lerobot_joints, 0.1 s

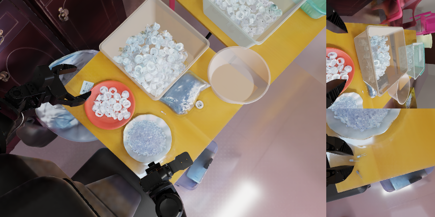R joints -3 -28 58 -105 -101 14 -79, 181 -60 25, 1 0 -100, -30 -95 0, 23. L joints 55 8 27 -135 9 22 -30, 256 338 194, 78 -21 -59, -27 -96 -1, 94. Camera 238 -30 1071, 13 12 -98, 67 -74 0
{"right_j1.pos": -3.1, "right_j2.pos": -27.9, "right_j3.pos": 57.8, "right_j4.pos": -105.4, "right_j5.pos": -101.4, "right_j6.pos": 14.3, "right_j7.pos": -78.6, "right_grip.pos": 24, "left_j1.pos": 54.7, "left_j2.pos": 8.1, "left_j3.pos": 27.2, "left_j4.pos": -134.6, "left_j5.pos": 8.9, "left_j6.pos": 22.0, "left_j7.pos": -29.9, "left_grip.pos": 100}

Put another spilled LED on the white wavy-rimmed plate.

{"right_j1.pos": -3.2, "right_j2.pos": -27.2, "right_j3.pos": 58.0, "right_j4.pos": -103.0, "right_j5.pos": -100.8, "right_j6.pos": 14.3, "right_j7.pos": -77.2, "right_grip.pos": 24, "left_j1.pos": 54.7, "left_j2.pos": 8.1, "left_j3.pos": 27.2, "left_j4.pos": -134.6, "left_j5.pos": 8.9, "left_j6.pos": 22.0, "left_j7.pos": -29.9, "left_grip.pos": 100}
